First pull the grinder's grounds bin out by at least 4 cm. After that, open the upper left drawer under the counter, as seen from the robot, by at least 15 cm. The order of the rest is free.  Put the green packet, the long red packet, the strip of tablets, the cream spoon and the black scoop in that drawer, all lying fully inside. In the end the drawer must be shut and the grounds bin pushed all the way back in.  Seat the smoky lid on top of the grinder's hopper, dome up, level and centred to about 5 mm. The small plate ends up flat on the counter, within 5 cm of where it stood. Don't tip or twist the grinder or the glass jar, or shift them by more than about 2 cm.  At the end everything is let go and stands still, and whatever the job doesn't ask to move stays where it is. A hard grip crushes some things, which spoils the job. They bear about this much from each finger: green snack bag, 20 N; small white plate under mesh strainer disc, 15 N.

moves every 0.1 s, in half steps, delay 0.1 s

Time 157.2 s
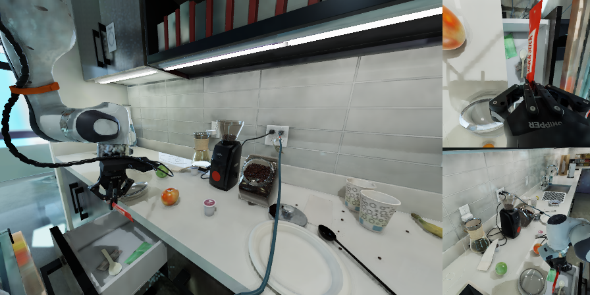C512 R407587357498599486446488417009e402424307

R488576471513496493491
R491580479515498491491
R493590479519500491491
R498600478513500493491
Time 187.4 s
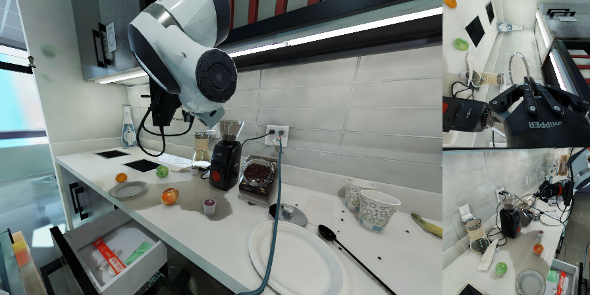C512 R468491386461504592497400504009e409420272

R572480503
R576484506504500502491
R582488508
R594486509504502504491
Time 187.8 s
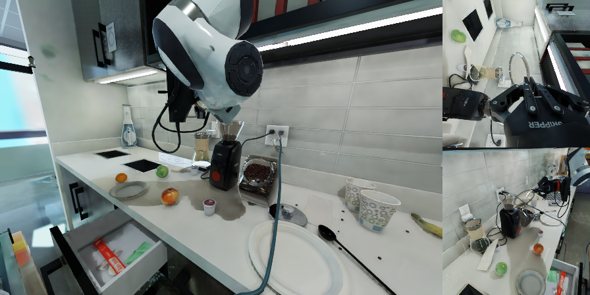C512 R479488386463504593497400503009e414421278

R577486510
R583490512504502504491
R587490514506502502491
R599488513506502502491
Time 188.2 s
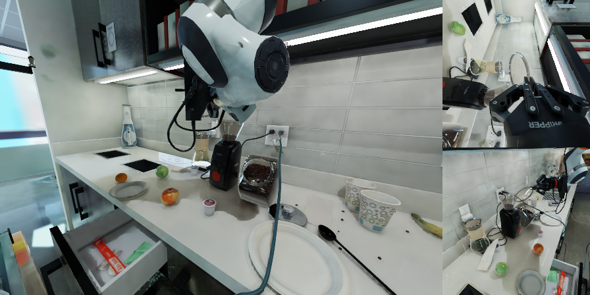C512 R490487386465504593498400504009e419422285

R581492512506502502491
R585494512506500502491
R589494513506502502491
R597492513506502504491
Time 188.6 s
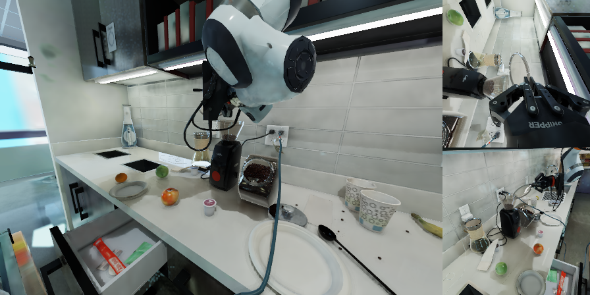C512 R501486387467503594498400503009e425424293

R581492510506502502491
R574494509506500502491
R565494511506500502491
R560492508508500503491
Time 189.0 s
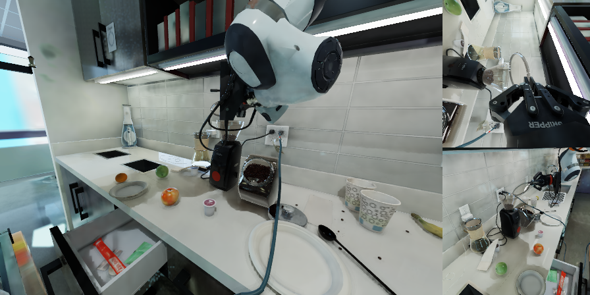C512 R512486388469503595498400503009e430427299

R554492508508498503491
R546492507508498503491
R540492507506498502491
R534492506506498502491
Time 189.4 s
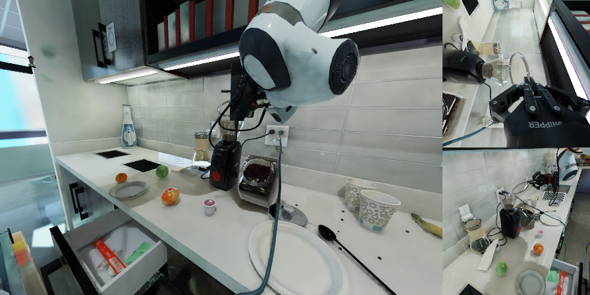C512 R518486388469503595498400503009e434430303

R530490506506498502491
R530490504508500505491
R530490504508500505491
R524490504508500503491
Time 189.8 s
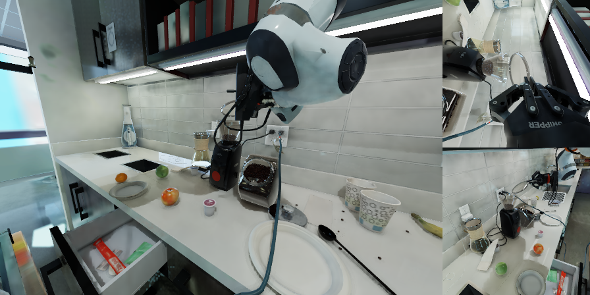C512 R521486388470503595499400503009e436431305

R516490503508498503491
R512490503508498503491
R510490503508498503491
R508490503508498503491
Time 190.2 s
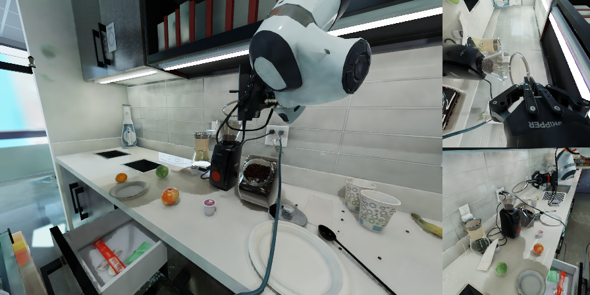C512 R523486389470504595498400503009e437432305

R508490503508498503491
R508494503506498502491
R506498502
hold
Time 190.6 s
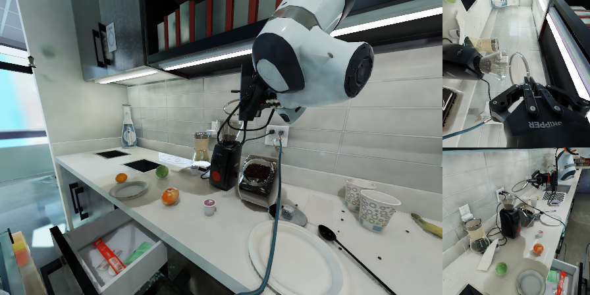C512 R524485388470501595499400500009e438433306

hold
hold
R498496500
R498496500
